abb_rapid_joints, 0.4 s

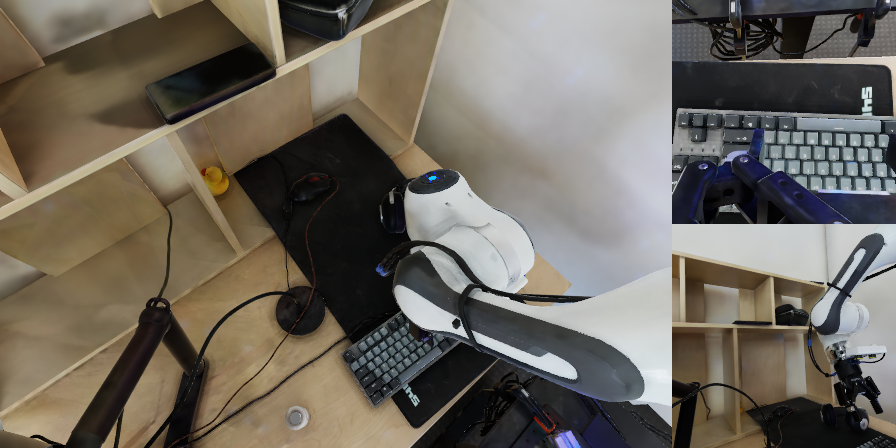R joints 1 8 -7 -127 1 108 -2, 404 -37 178, -47 6 -88, 11 99 1, 88. Camera 441 219 885, 34 -30 -89, -65 -76 1
MoveAbsJ [0.9,7.9,-6.7,-127.5,1.4,107.9,-1.9], vmax, fine, tool0;
g_MoveTo 88.0;

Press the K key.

MoveAbsJ [0.9,8.5,-6.7,-126.9,1.5,108.0,-2.1], vmax, fine, tool0;
g_MoveTo 87.9;
